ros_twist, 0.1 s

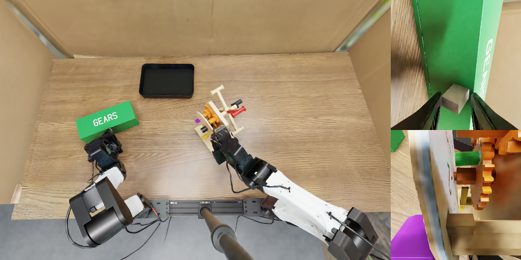R 250 -39 136, 65 41 -64, 53 -85 0, 22. L 307 411 70, 80 32 -50, 47 18 87, 32. Camera 33 34 893, 33 1 -94, -1 -100 -1

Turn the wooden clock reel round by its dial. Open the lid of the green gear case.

right_twist: {linear: {x: 0.000, y: 0.000, z: 0.000}, angular: {x: 0.00, y: 0.00, z: 0.00}}
right_gripper: {position: 0.023}
left_twist: {linear: {x: 0.000, y: 0.000, z: 0.000}, angular: {x: 0.00, y: 0.00, z: 0.00}}
left_gripper: {position: 0.032}
